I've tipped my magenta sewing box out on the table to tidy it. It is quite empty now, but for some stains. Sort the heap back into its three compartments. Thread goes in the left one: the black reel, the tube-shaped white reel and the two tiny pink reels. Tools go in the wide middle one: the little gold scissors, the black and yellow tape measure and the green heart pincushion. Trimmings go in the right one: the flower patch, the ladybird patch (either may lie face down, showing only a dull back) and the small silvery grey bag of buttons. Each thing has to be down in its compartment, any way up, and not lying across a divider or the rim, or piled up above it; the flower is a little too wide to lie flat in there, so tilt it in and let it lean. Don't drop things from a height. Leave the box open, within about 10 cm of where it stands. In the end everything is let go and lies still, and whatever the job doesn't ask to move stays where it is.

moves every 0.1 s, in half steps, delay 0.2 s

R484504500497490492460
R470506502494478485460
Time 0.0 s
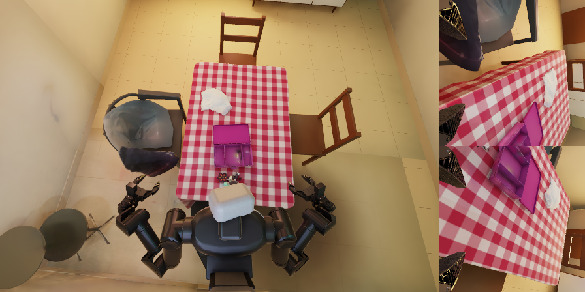C571 R619790303468558575592502539093e587770193 L400790303531558575593499462093e434771194

R440510503490460473460
R422516504487446466463e581446476
R410518503482440462477e599438489
R409522500482440460487
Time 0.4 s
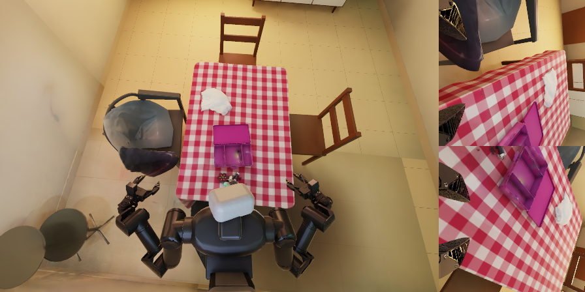C571 R609791304462569562579489561046e596765193 L400790303531558575593499462093e434771194

R407520502484440462500
R409520500482440462500
R409518502482440462500
R407516502484438462500
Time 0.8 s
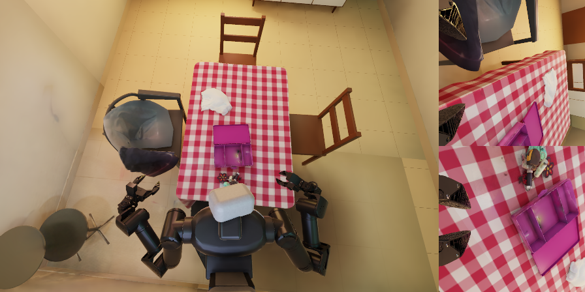C571 R592796305464586536542481588033e617753201 L400790303531558575593499462093e434771194

R408516504486436462500
R408518506488434463500
R410522505491434467500
R410526507491430465500e461544668
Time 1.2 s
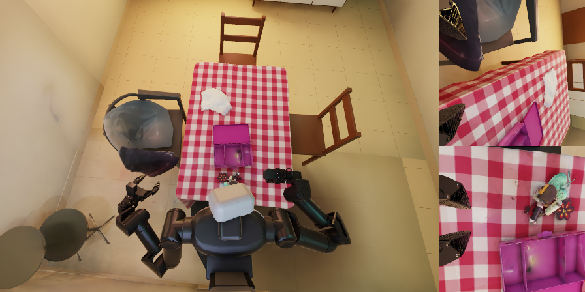C571 R573799306477596514497485599033e634742227 L400790303531558575593499462093e434771194

R395534516492418463500e428582665
R374538523494406462500e404586670
R366542526499402468500e397566661
R371542530503406477500e401538636
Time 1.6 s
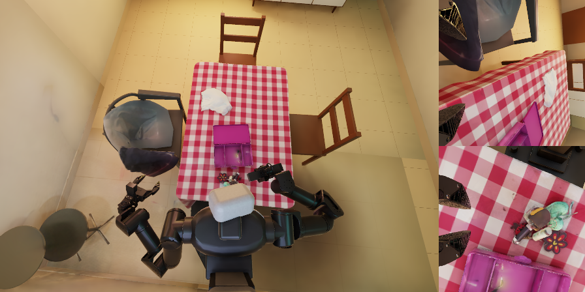C571 R558805306490599501456494590033e629745253 L400790303531558575593499462093e434771194

R389542527502422490500
R401542525501430496500
R420536520500446498500
R442526517500460500500e458478559
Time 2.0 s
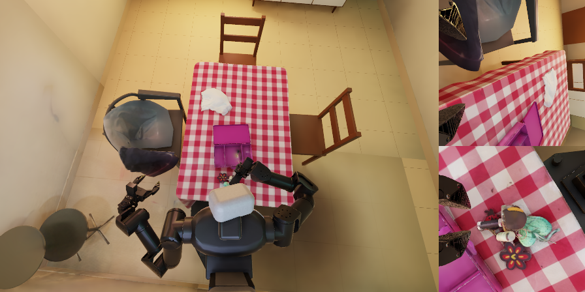C571 R533814311500600500411499546033e613752275 L400790303531558575593499462093e434771194

R471514508500480500500e481476537
R497502507502494498500
hold
hold
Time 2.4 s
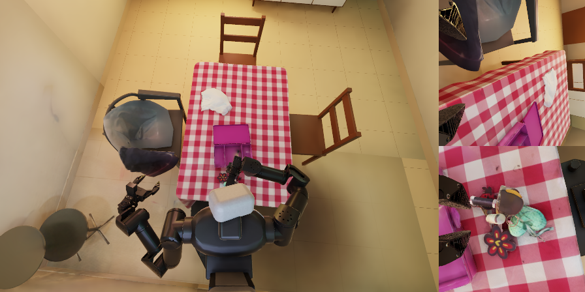C571 R525817313499600500404499530033e606751283 L400790303531558575593499462093e434771194

hold
R495526482
R488550463
R490570463
R495574481e490510500
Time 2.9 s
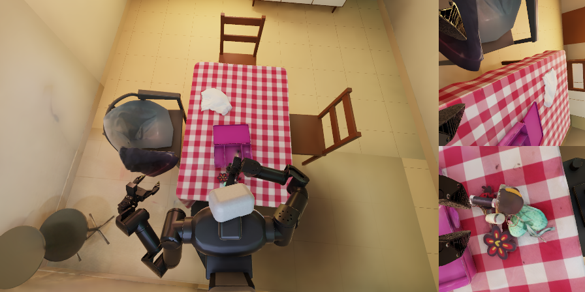C571 R524823310499600501404499530033e606753282 L400790303531558575593499462093e434771194

R503562493e493502505
R504546497
R500522500
R500508498
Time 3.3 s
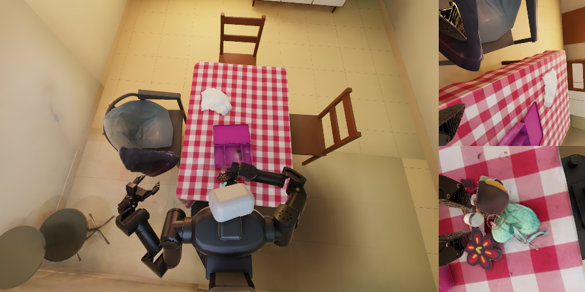C571 R524834308499600501404499530033e605754281 L400790303531558575593499462093e434771194

hold
hold
R500500498500500498467
R500500498500500498467
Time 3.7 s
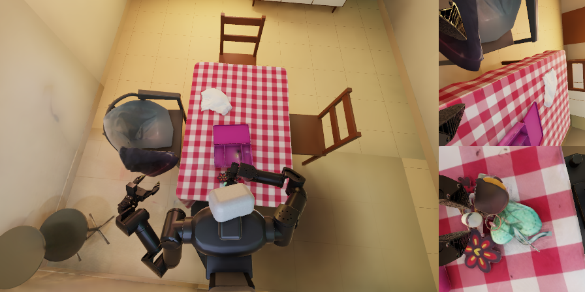C571 R524835308500600500404500530033e604755281 L400790303531558575593499462093e434771194

R500500500500500500477
R500500502500500500481
R500468502498500500481
R500434502498500500481e509470521
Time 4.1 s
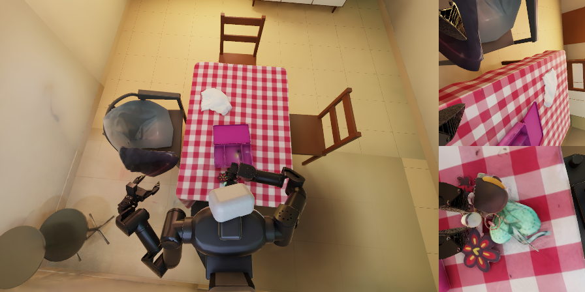C571 R524835308500600500404500529021e604754282 L400790303531558575593499462093e434771194

R497410521e508458529
R500406528
R499442522
R498478512
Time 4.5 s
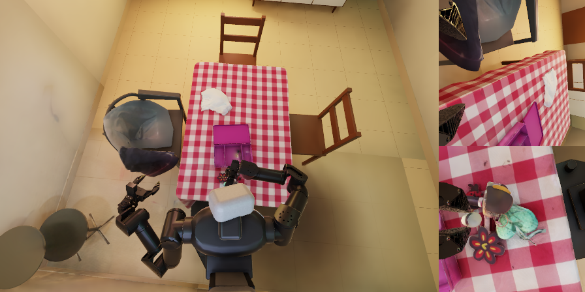C571 R524820310500600498404501529021e605750285 L400790303531558575593499462093e434771194

hold
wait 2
R487486536514490496490
R472476571529482494490
R455470606543476491490
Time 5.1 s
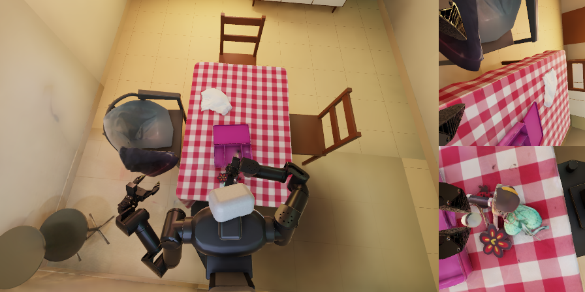C571 R523816314501600503404500527021e603747288 L400790303531558575593499462093e434771194

R450472623551472490490e451464548
R445480632558472493490e453470539
R447490631560472495490
R451504619550478495490
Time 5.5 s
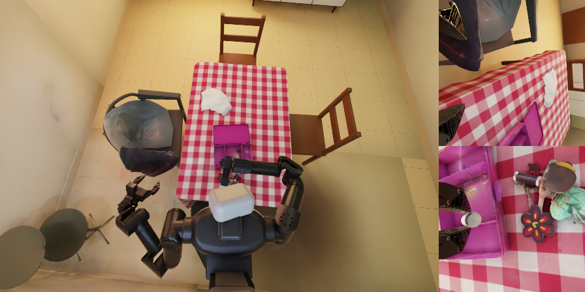C571 R513810339502592540400498508021e595743295 L400790303531558575593499462093e434771194

R454512612542482496490
R471540573522490497490
R491570534
R497582509e475542483
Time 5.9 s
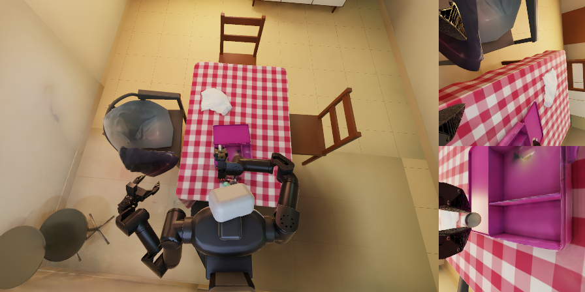C571 R504813361497576565400500495021e587743298 L400790303531558575593499462093e434771194

R500584500e480546477
R499572492
R499554494
R499528496
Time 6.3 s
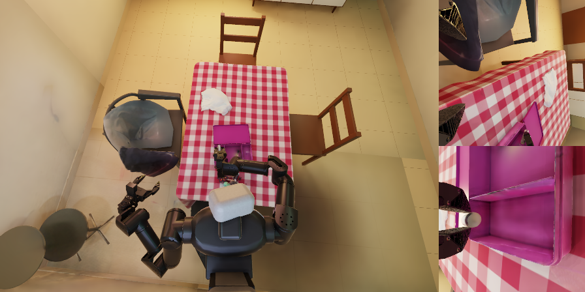C571 R503828363497576564400501495021e583749296 L400790303531558575593499462093e434771194

R499510496
hold
hold
hold
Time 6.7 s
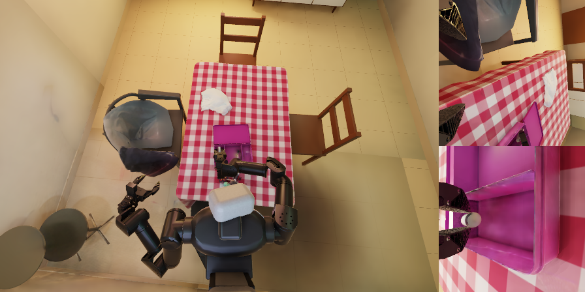C571 R503832362497577564400501495020e582751295 L400790303531558575593499462093e434771194

R498502498500500500514
R498502498500500500507
R500470488500500500505
R502438475
R521430452479508505500
R542440433458516506500
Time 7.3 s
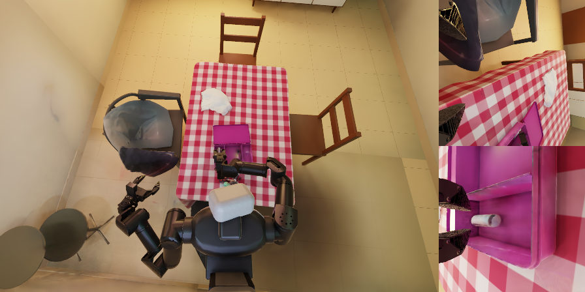C571 R504826359498577564400501495027e584749295 L400790303531558575593499462093e434771194

R557456433451522507500
R558476431445524508500
R570488425444526506500
R575488418448530506500
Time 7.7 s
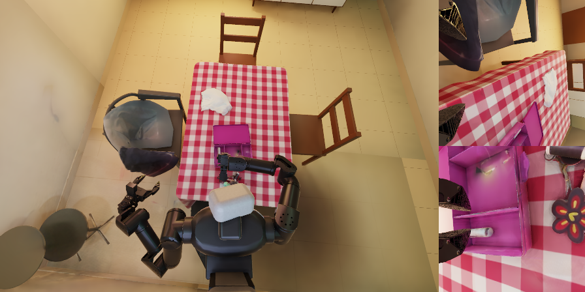C571 R514820342501595531401498510027e594745294 L400790303531558575593499462093e434771194

R579492409462532506500e572508455
R581492407475532506500
R566496415484524504500
R553496433496520501500
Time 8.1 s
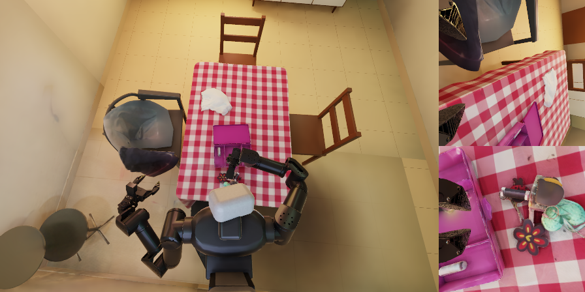C571 R530818324500600502406500533027e606744288 L400790303531558575593499462093e434771194

R527496462500510500500
R508498485
hold
hold
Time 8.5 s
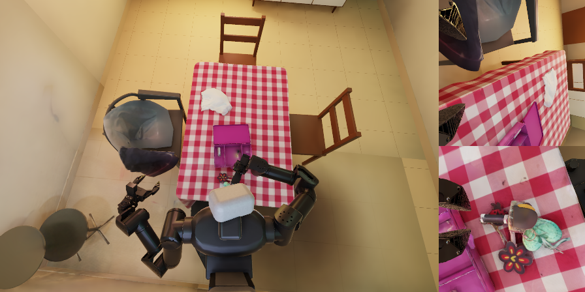C571 R536817316500600501409500541027e614745280 L400790303531558575593499462093e434771194

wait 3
R494530485
R488562472
R486582464496500501500
R489586469
R495570482
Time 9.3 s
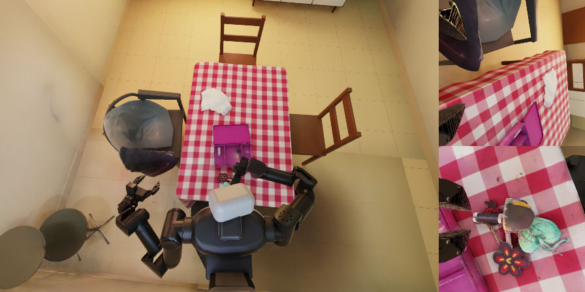C571 R535827313499600501409499541027e613748279 L400790303531558575593499462093e434771194

R499552490
R500526500
R500510498
hold
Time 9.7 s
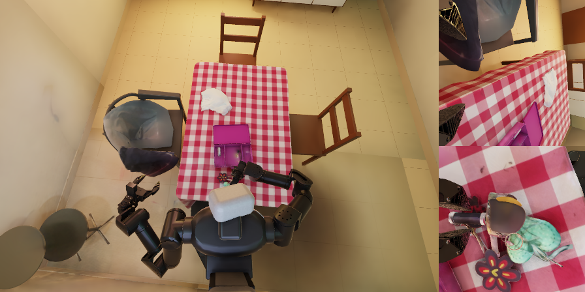C571 R534837311499600500409500542027e612752277 L400790303531558575593499462093e434771194

hold
R498500498500500500473
R498500500500500500473
R498500500500500500482
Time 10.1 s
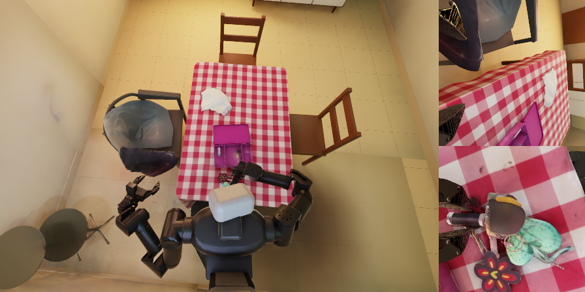C571 R534837311499600500409500542019e611752277 L400790303531558575593499462093e434771194

R500500500500500500483
R500482500500502500483
R500464500
R499432508
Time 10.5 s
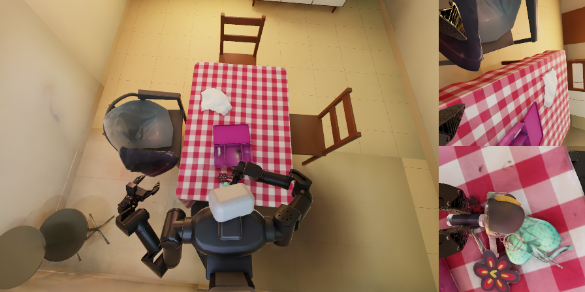C571 R534836310500600500409500542018e612752278 L400790303531558575593499462093e434771194

R500410516
R500416524
R500434524
R500464516
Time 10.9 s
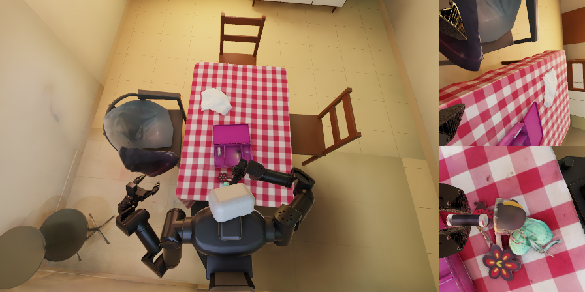C571 R534822312500600499409500542018e613748279 L400790303531558575593499462093e434771194

R499486508e501484510
Re501488508
R502496502
hold
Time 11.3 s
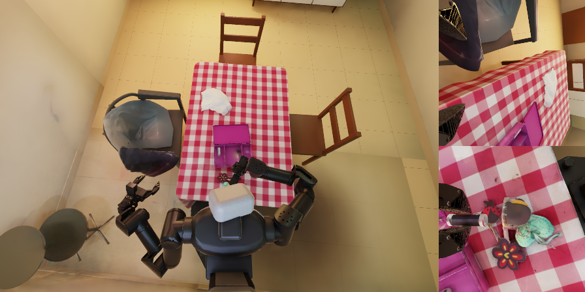C571 R534818313499600500409500542018e613746281 L400790303531558575593499462093e434771194

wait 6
R473500524502484498490
R446502547502468498490
R419502567502458500490
R409504580500454500490
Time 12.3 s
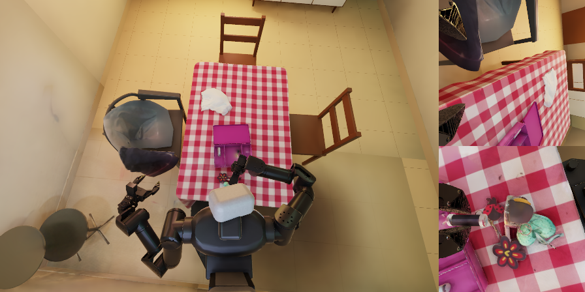C571 R529818317500600500405500531018e607744286 L400790303531558575593499462093e434771194

R404504585500454500490
R408504587502460498490e370460566
R436528560502478498490
R464550540
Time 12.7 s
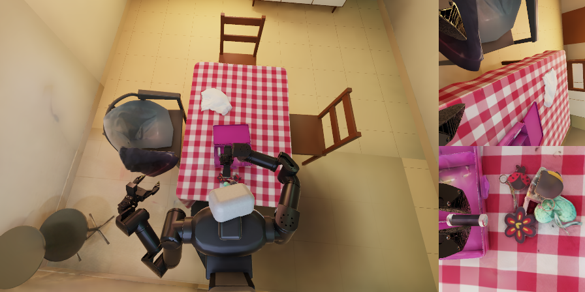C571 R509819333499600500400499498018e588742298 L400790303531558575593499462093e434771194

R492570515
R498574500
R503562495
R501546494
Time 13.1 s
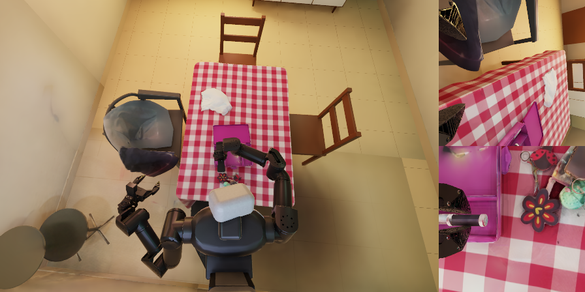C571 R504830339499600501400499495018e575741302 L400790303531558575593499462093e434771194

R499524496
R501510496
R499504496
R500504498
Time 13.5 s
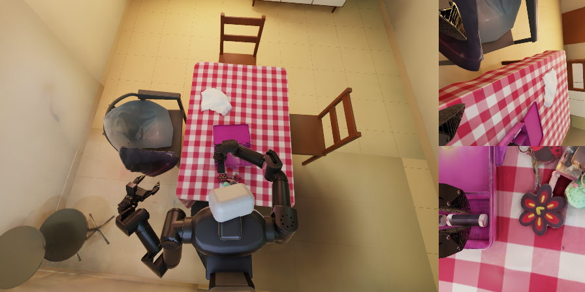C571 R505835338500600501400500496018e573743301 L400790303531558575593499462093e434771194

R500504498
R500504498
R497502496
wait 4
R500500500500500500514
R500500500500500500507
R500466500500500500505
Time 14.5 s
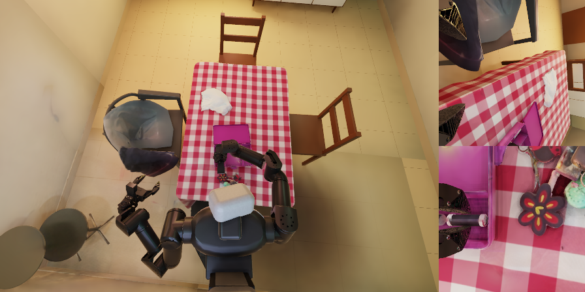C571 R504836338500600500400500495019e573743301 L400790303531558575593499462093e434771194

R500430500
R509412480500480502500
R521414454502460502500
R534446432502444502500
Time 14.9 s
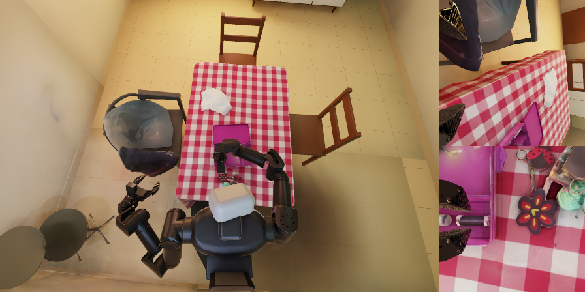C571 R505825335501600500401501489025e577740302 L400790303531558575593499462093e434771194

R538474419500434502500
R544490415500432500500
R542490413500432500500
R542488413500432500500e529506490
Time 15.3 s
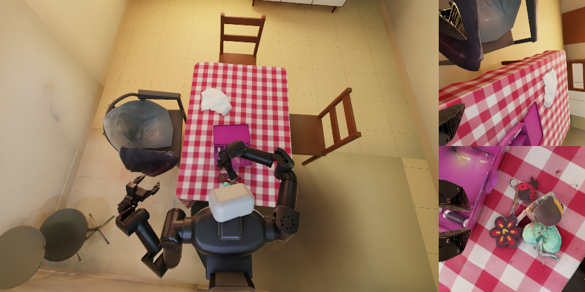C571 R513818319500600500416500446025e586736301 L400790303531558575593499462093e434771194

R543488413500432500500e525510488
R533492424500444500500
R527492439500454500500
R515496467500474500500
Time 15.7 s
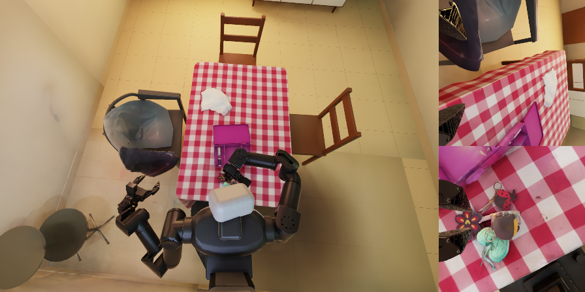C571 R521816301500600500450500413025e591737300 L400790303531558575593499462093e434771194

R505498491500494500500
hold
hold
R515522492498496500534
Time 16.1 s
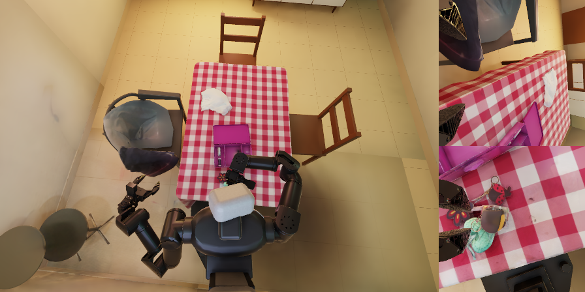C571 R523816297500600500460501408025e593738299 L400790303531558575593499462093e434771194

R530544481498494500534
R529560477498494500526
R520564483498496502509
R508554489
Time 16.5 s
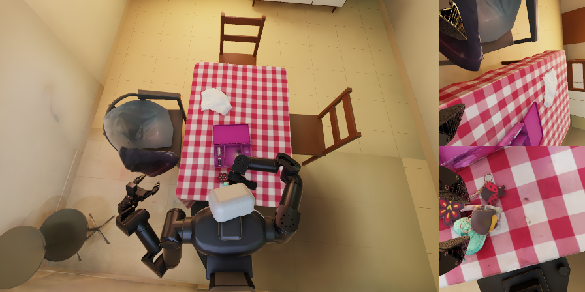C571 R527823295500600501464501407057e594741296 L400790303531558575593499462093e434771194

R503542493e501506496
R500520498e499490508
R503502506
hold
